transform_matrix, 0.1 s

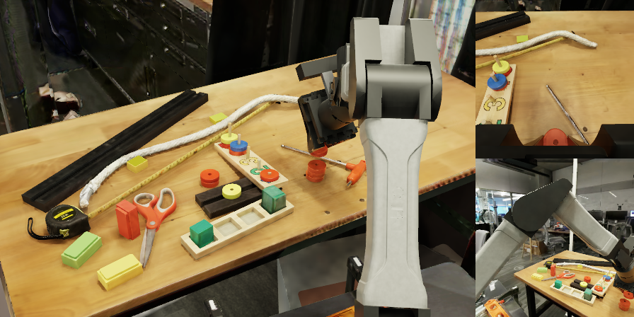R 533 -181 66, 74 5 -67, 9 -100 3, 33. Camera -289 263 669, 78 -26 -57, -32 -95 0
matrix: 0.670 0.093 0.736 0.533 0.088 -0.995 0.046 -0.181 0.737 0.034 -0.675 0.066; gripper: 0.033

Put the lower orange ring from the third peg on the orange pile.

matrix: 0.699 0.105 0.707 0.523 0.078 -0.994 0.072 -0.171 0.711 0.005 -0.703 0.048; gripper: 0.028
